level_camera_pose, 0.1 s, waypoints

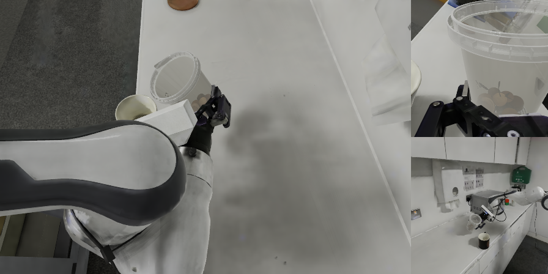R -18 411 301, 8 26 96, 87 -49 6, 81. Camera 546, 0 89 45, 100 0 0
R495603325508526596587451506081

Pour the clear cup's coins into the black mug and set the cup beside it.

R499602328513521597573432505040
